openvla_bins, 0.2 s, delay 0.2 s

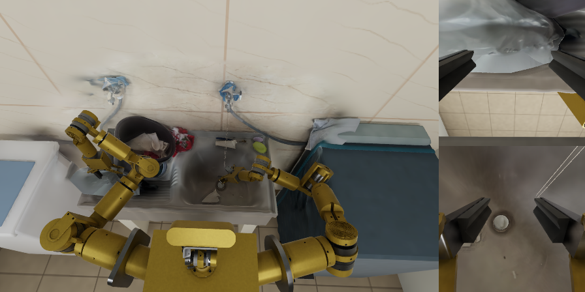R 24 163 1361, -37 7 92, 69 -64 33, 58. L -534 159 1144, -3 54 84, 100 3 2, 91. Camera 1387, 2 -54 -84

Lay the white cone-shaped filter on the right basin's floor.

140 88 111 129 127 90 190 128 128 128 128 128 128 255
